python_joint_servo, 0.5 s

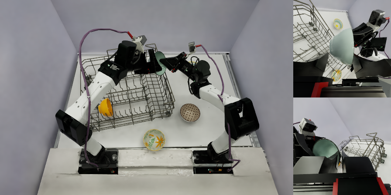R joints 19 93 58 51 -32 46, 406 -36 335, 58 77 25, 72 -35 -60, 7. L joints -33 91 97 -36 14 -32, 352 17 339, 59 -65 -47, -38 -74 56, 82. Camera -172 46 966, 50 0 -87, -1 -100 0
right.servo_j([0.335, 1.623, 1.020, 0.895, -0.553, 0.803])
right.gripper.move(0.007)
left.servo_j([-0.571, 1.587, 1.700, -0.623, 0.238, -0.551])
left.gripper.move(0.082)

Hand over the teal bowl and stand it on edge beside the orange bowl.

right.gripper.move(0.000)
left.servo_j([-0.577, 1.610, 1.712, -0.577, 0.232, -0.551])
